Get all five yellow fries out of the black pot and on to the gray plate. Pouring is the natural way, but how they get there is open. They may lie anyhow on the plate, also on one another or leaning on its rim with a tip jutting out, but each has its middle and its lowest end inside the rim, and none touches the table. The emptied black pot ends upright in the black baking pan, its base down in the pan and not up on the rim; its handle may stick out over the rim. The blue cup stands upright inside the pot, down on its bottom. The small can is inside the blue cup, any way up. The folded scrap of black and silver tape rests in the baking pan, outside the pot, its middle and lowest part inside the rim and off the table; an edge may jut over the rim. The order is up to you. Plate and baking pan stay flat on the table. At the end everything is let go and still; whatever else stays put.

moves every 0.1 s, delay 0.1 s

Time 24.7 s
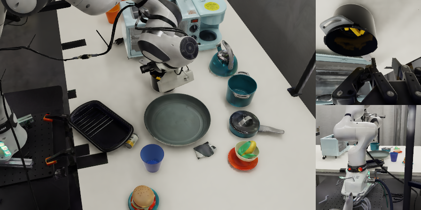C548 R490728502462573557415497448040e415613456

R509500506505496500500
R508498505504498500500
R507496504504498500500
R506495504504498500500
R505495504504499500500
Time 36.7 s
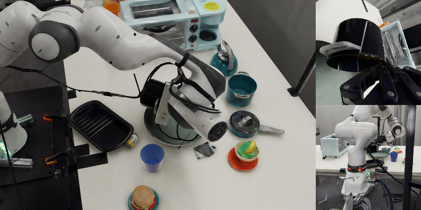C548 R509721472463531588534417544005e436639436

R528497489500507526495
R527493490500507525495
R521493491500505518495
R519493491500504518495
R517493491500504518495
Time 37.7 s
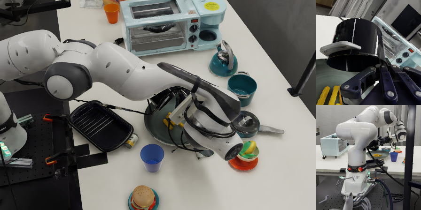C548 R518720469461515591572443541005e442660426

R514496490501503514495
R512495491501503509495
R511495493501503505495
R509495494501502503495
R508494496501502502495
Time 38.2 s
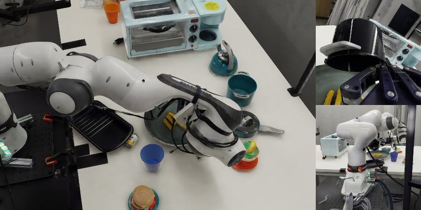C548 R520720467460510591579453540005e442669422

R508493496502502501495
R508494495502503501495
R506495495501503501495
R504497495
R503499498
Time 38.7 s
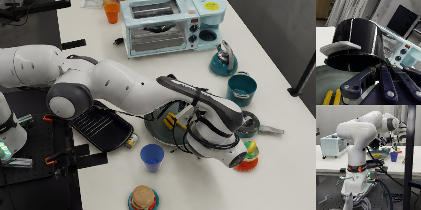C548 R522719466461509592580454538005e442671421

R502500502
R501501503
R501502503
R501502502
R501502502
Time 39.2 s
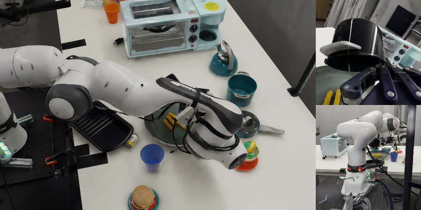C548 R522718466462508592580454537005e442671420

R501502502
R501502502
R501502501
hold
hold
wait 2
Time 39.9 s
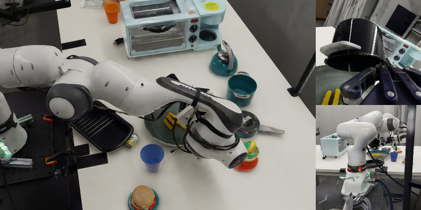C548 R522719466462509592580454537005e442670421

R499497499497501500495
R499492499494502501495
R499483499487506502495
R497472500480508503495
R489465499476510504495
R479460499474511505495
R466469497474512505495
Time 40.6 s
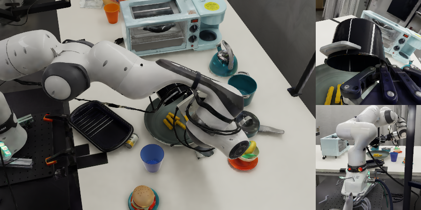C548 R526715466469526591584462539005e440655426

R456481496475513506495
R448493496476513506495
R444501496477513506495
R442504497477513506495
R441504497477512506495
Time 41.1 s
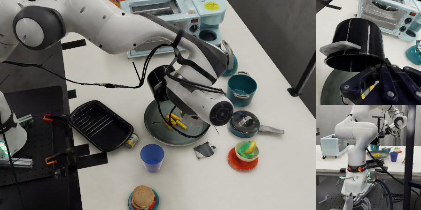C548 R519711463480555581591480536005e428625438

R441503497476512506495
R442502497476511505495
R442502497476511505495
R442502497477511505495
R443503496477511505495
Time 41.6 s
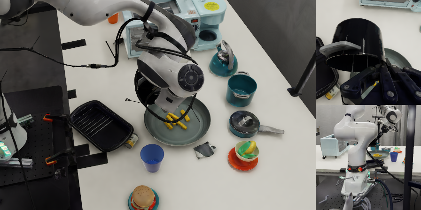C548 R506714460488578561597497524005e411608445

R443504496477510505495
R444504496477509504495
R445504496477509504495
R446504496478509504495
R446505496478509504495
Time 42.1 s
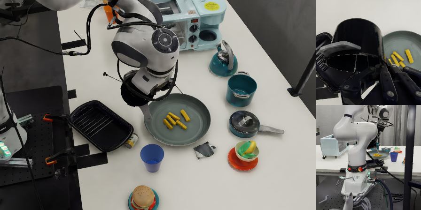C548 R492716457490594531599509505005e393597444

R447505495478509504495
R448506495477509504495
R449506496477508504495
R451506496477508504495
R452507496477508504495
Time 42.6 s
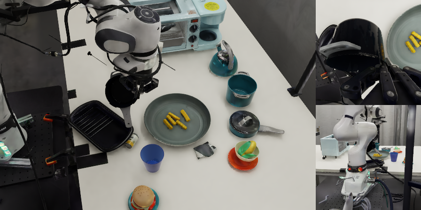C548 R480717454487599505598513488005e384594440

R452507495476508505495
R451506493476508506495
R451505492475508507495
R452504490475508507495
R452503489474507507495
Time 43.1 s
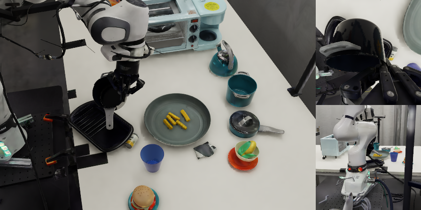C548 R467720453482596478594511469005e381593441

R454505488474507507495
R458506488475506507495
R467506489480504507495
R474508489482503506495
R479508489484502506495
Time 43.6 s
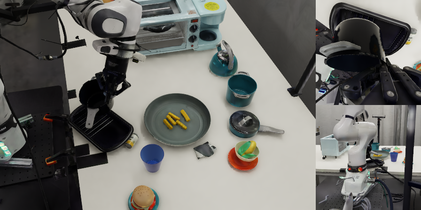C548 R454722451473586456589505454005e382593445

R482507490485501506495
R485505492486501506495
R487504493488500506495
R490504494488499506495
R491504494489499506495
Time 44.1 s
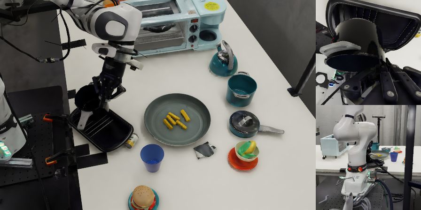C548 R449726450467578447585501448005e387596450

R493504494489499506495
R494502494491498505495
R495500495493498505495
R495497495495497505495
R494495495496497505495
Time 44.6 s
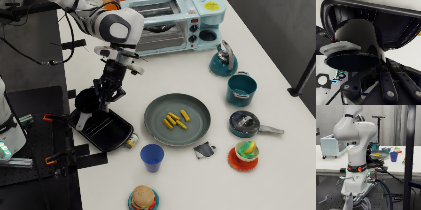C548 R449729449465574443584498445005e390597454

R494494496497496505495
R493495496497496505495
R495496497498496504495
R497498497499497503495
R498499498500497503495
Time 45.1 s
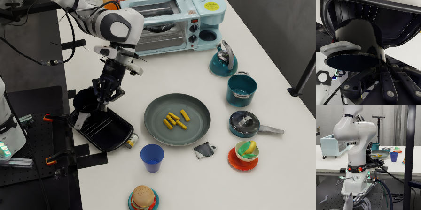C548 R448727449464571440585498447005e390598455

hold
hold
hold
hold
hold
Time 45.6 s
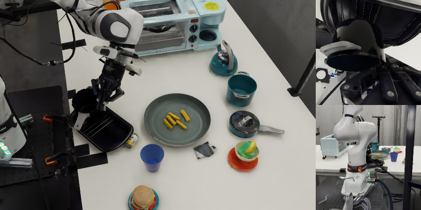C548 R447727448463570439586500449005e391598455

R501508500
R501516500
R501523500
R502526501
R502523502
R502520503
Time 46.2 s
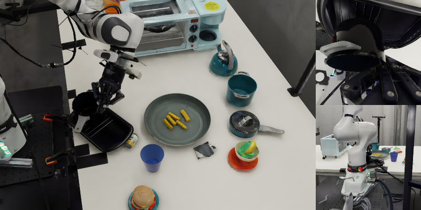C548 R447732447463569438586501449005e393600458

R502518504502502498495
R502516505502502497495
R502516505502503497495e503505511
R502516505502503497495e502505512
R501513505502503497495
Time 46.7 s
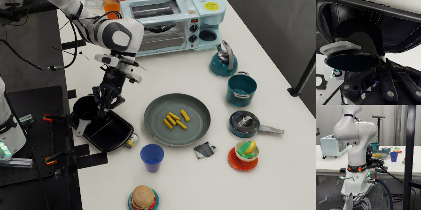C548 R447736447463569437587501450005e395601460

R501512505503502498495
R501511505503502498495
R501509504503503498495
R501508504503503498495
R501507504503503498495e498502507
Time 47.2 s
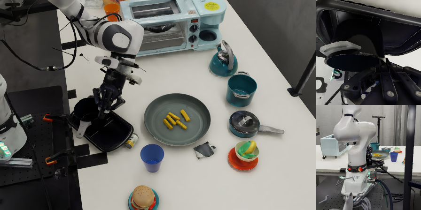C548 R447738447464568437587500450005e396602463

R501507504503503498495e498501507
R501507504503502498495
R501507505503502498495
R501505503503501499519
R500503501502501500519
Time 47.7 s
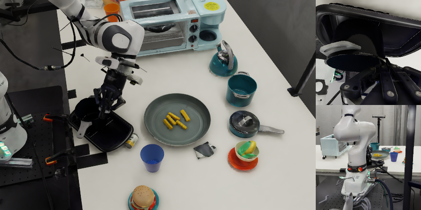C548 R448739448463570439586500449006e395603464

R499503501501501500518
R499502500500500500508
hold
hold
hold
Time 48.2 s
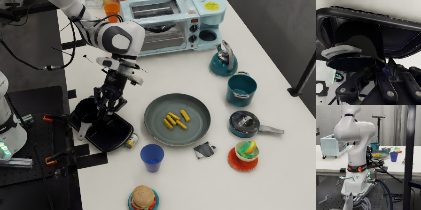C548 R448740448463571439585500448024e395603464

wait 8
R499493499
R499487499
R501469499
R502452498501499500500
R512449492504493501500
R521453487508488503500
R527468481511483504518
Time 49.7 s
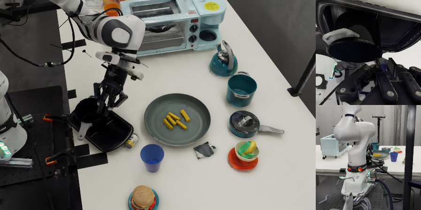C548 R450732447465572440587501451024e392600460

R528481477513480506518
R530491476514478506514
R531498476515477506506
R531501477515477505500
R531501478515476505500
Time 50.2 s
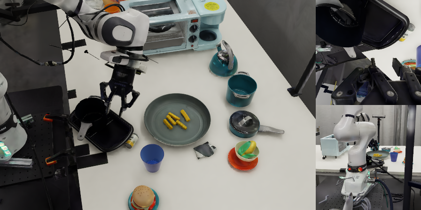C548 R461726440474579445596514475042e389597452

R531500478515476505500
R531500478516476505500
R532499478516476505500
R532499479516476506500
R532500481516476506500
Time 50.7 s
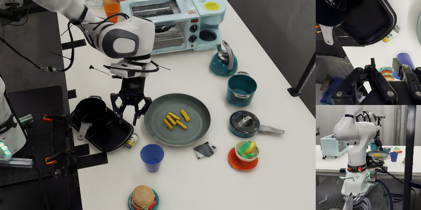C548 R475728430484588455596523512042e391597448

R533500482516477506500
R536501481515477506500
R538502480515477506500
R539504479514477506500
R538506481513478505500
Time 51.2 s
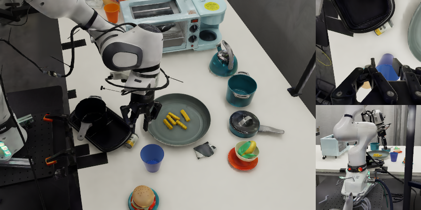C548 R484728424488595470587524542042e393597445

R531506487509483504500
R528506490507486504500
R525506493507488503500
R523505495506489503500
R521505494506490503500
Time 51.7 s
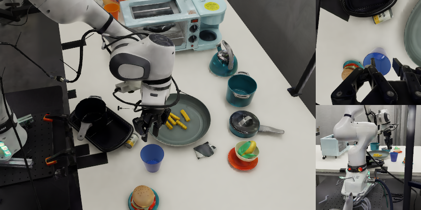C548 R493729418490597480575521563042e400600445

R518504495505492503500
R514503498503495503500
R512503498503496503500
R511502499504495503500
R511502498504495504500
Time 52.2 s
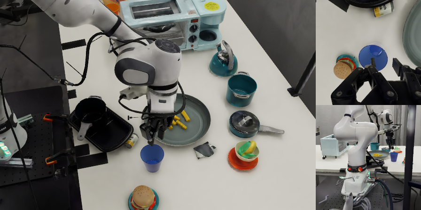C548 R497730416490598483569519570042e403602445

R511501497504495504500
R509501499503497504500
R506501501502499503500
R504501503502500503500
R503501504502500503500
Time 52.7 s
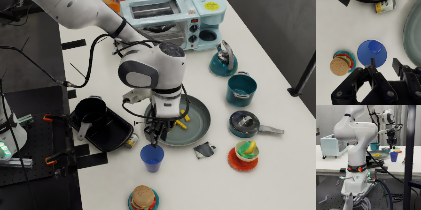C548 R499730414490598485565518574042e405604445

R503501503502501503500
R503501503
R503501501
R502501501
hold
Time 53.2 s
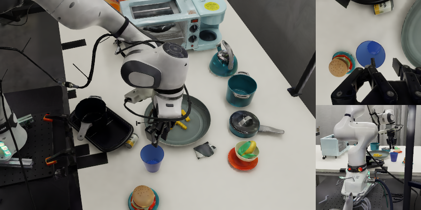C548 R499730415488598487565518574042e406604444

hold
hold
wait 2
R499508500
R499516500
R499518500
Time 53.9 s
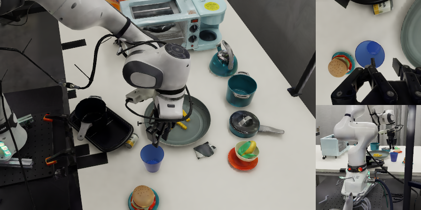C548 R500731415487598487565518573042e408605445

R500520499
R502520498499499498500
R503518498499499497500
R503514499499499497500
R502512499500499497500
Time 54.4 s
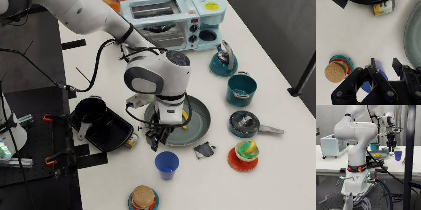C548 R499737415485598487565520573042e411607446

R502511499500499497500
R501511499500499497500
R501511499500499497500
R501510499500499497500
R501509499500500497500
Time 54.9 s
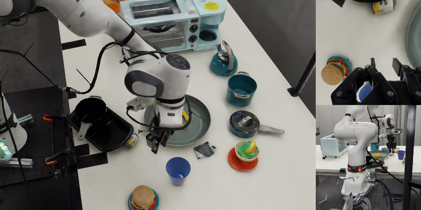C548 R499740415485598487565520574042e412609446

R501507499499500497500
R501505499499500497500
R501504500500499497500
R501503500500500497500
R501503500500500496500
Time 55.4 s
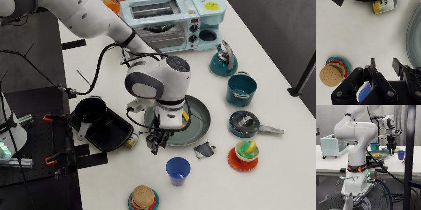C548 R499742415486598487565520574042e413609446

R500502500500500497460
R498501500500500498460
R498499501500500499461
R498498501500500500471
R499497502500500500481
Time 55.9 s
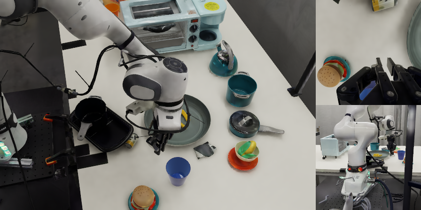C548 R499743414488598486565518574014e413609446

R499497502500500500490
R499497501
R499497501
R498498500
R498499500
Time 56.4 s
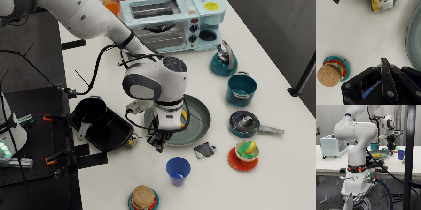C548 R499742415488598487565518574000e413609446

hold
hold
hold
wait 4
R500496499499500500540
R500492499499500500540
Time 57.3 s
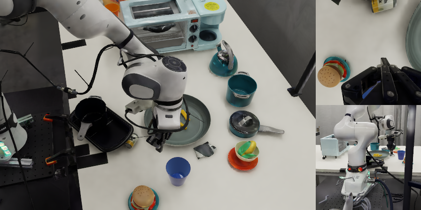C548 R499742415488598487565518574002e412608446

R503479497500498500538
R505467496500496500529
R514467489500489501520
R523471483500483501511
R529481479500479501500
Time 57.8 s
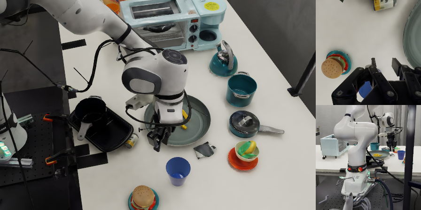C548 R502734414491598485559517579042e410606444

R530490476500478502500
R527497478500480502500
R525502481499482503500
R523504485499485503500
R521505488499487503500
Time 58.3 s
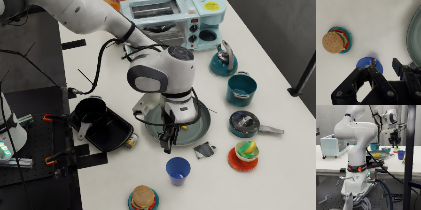C548 R509729408495599484541517590042e410607443

R519505489500489502500
R518504489500490502500
R515504490500492502500
R515504491500493502500
R515504491500492502500
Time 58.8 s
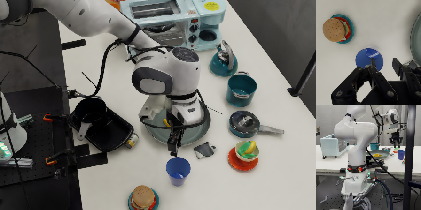C548 R513729406496598483531517593042e413609442

R514505492500493502500
R512505493500495502500
R510505494500496502500
R509505495500497502500
R508505495500498502500
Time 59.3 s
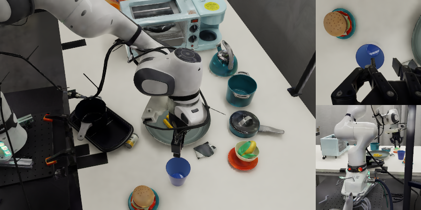C548 R515729405497598483526517595042e414609441

R507505495
R507505495
R505504497
R503502499
hold
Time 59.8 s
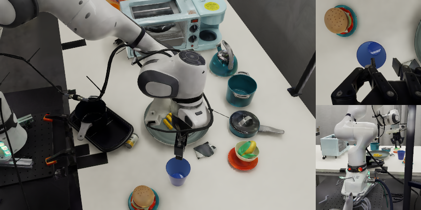C548 R516731403495598482524518595042e416611441

R500499502
R499498502
R499499502
R498499502
R498499502
R498499502
R498499501
R498499501
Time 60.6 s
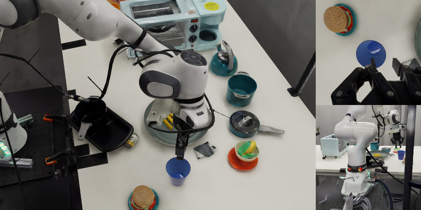C548 R517731403495598482524518595042e417612441

R498499501
R498499501
R498499501
R498499501
R498499500
R498499500
R498499500
R498500500
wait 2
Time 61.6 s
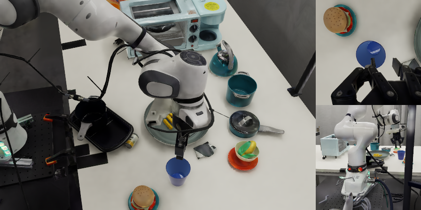C548 R517730404495598483525518595042e416611441

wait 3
R501510500
R501517500
R501519500
R504522500
R507523499
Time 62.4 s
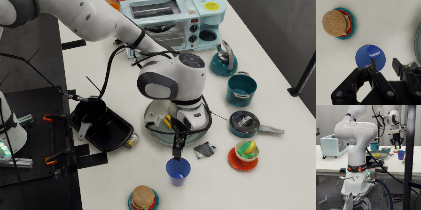C548 R514733404494598484525517595042e417612441

R508523498
R509519498
R509517497
R509516497
R509516497
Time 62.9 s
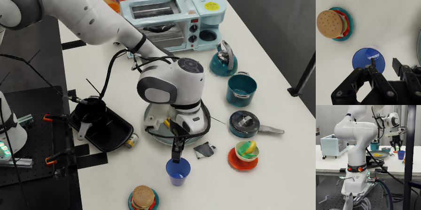C548 R514737405494598483524518595042e418613442

R509516497
R509516497
R508515497
R508513497
R508511497
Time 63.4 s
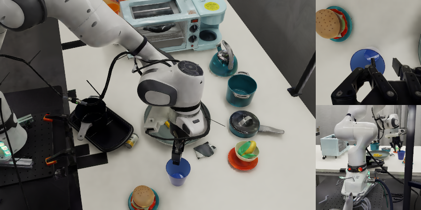C548 R514740405494598483524518595042e419614442

R509509497
R509508497
R507508497
R506505497499500499460
R505503498499500500460
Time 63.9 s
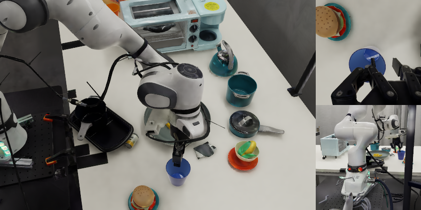C548 R515742404495598483525518595038e420615442

R504500499499500500462
R504498500500500500472
R502498500500500500481
R500498500500500500491
hold
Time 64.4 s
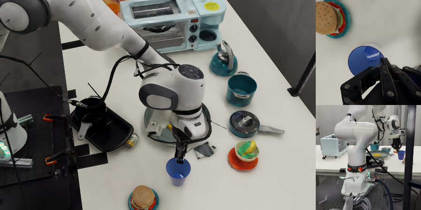C548 R517742404496598482524518595003e420616441

R498500500
R498500500
R498500500
R498500500
R498500500
R498500500
R498500500
R498500500
R498500501
R498500501
R498500501
R498500500
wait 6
R499495500
R499490500
R495474503
R491458506
R480458515499498500497
R469463523
R459474529499498500497
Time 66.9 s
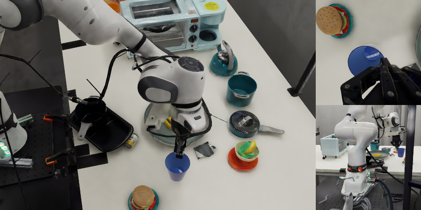C548 R514734406496598483522518596003e416611441

R462483525
R460487524
R460487523499499499497
R458486525
R466487521499499497497
